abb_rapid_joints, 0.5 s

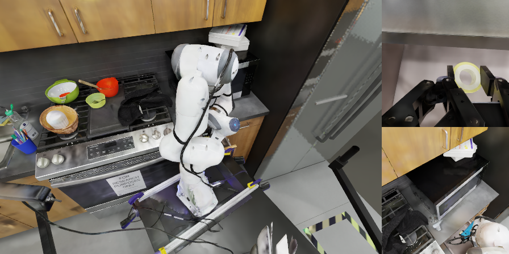R joints -40 10 -17 -159 106 145 32, 274 249 121, -1 60 -80, 98 -14 -12, 39. Camera -222 -354 1039, 36 57 -74, 85 -53 0
MoveAbsJ [-40.2,10.1,-17.1,-159.2,105.6,144.6,31.6], vmax, fine, tool0;
g_MoveTo 38.5;

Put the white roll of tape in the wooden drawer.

MoveAbsJ [-40.1,23.6,-14.9,-153.0,119.2,136.5,20.2], vmax, fine, tool0;
g_MoveTo 0.0;
